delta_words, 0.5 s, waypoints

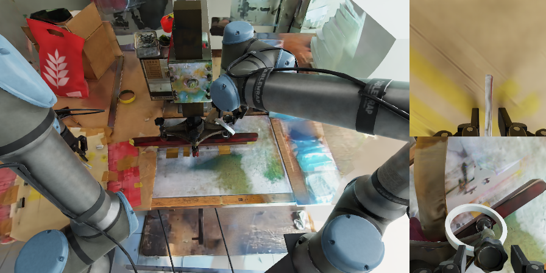R 75 580 551, 0 100 0, 85 0 -53, 52. L -497 745 479, 12 99 -7, 48 0 88, 24. Camera 764, -1 78 63, 100 1 0

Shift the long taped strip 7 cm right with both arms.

R right 9 up 16 near 4 tipaway 0 close 1 L right 7 up 36 away 7 tipaway 2 cw 5 close 1
